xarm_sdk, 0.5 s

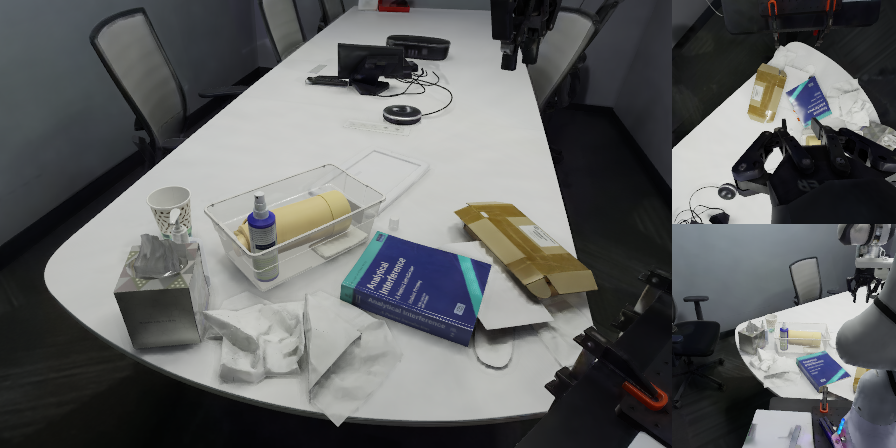R 485 -70 424, -12 -2 -99, 4 100 -3, 48. Camera 140 573 597, 62 -53 -58, -63 -77 3
arm.set_servo_cartesian([484.8, -70.4, 423.9, -178.3, -6.8, 177.4])
arm.set_gripper_position(461)

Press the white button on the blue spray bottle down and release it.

arm.set_servo_cartesian([593.3, 68.0, 380.7, -179.8, -2.2, 186.9])
arm.set_gripper_position(71)
